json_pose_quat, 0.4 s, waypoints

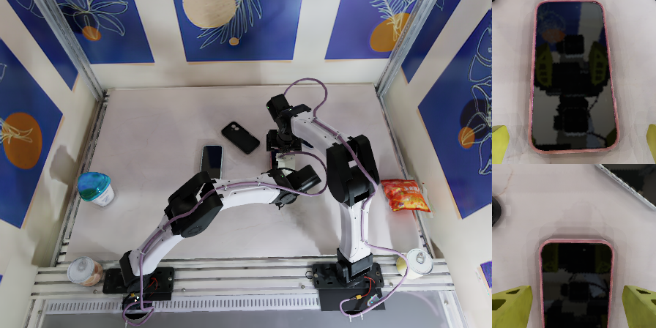R 421 -143 63, 26 0 -97, -2 -100 -1, 60. L 313 -141 39, 66 -8 -75, -6 -100 5, 92. Camera -168 -15 952, 51 0 -86, -2 -100 -1
{"right": {"position": [0.421, -0.143, 0.063], "rotation": [0.003, -0.992, 0.010, -0.129], "gripper": 0.060}, "left": {"position": [0.313, -0.141, 0.039], "rotation": [0.034, 0.934, -0.017, 0.355], "gripper": 0.092}}

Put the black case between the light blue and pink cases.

{"right": {"position": [0.453, -0.168, 0.079], "rotation": [0.025, -0.982, -0.075, -0.171], "gripper": 0.078}, "left": {"position": [0.320, -0.123, 0.076], "rotation": [0.048, 0.932, 0.001, 0.360], "gripper": 0.093}}
